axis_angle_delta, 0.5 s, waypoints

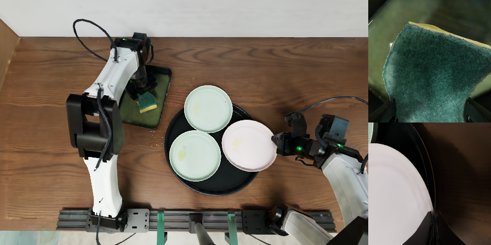R 264 -269 82, 44 32 -84, 14 -95 -29, 3. L 430 198 79, -3 6 -100, 64 -76 -6, 53. Camera 63 36 789, 34 1 -94, 1 -100 0

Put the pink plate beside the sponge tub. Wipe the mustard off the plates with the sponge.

right position: 2.3 19.1 3.0; rotation: 0.62 -0.77 0.15 4.6; gripper: 0.0
left position: -5.0 16.7 5.2; rotation: -0.05 -0.08 1.00 31.6; gripper: 4.2
